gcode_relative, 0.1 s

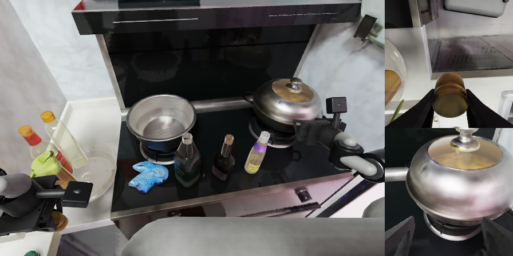R 507 -318 213, 94 9 -34, 9 -100 -1, 74. L 204 349 206, -3 -3 -100, -99 -14 4, 32. Base. Camera 62 60 637, 70 -1 -72, 0 -100 2

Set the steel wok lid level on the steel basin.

T1 G91 G1 X14.3 Y-5.2 Z13.9 A-1.1 B2.4 C1.2 S74.9
T2 G91 G1 X-10.4 Y23.6 Z-9.4 A0.1 B-0.3 C0.3 S0.0
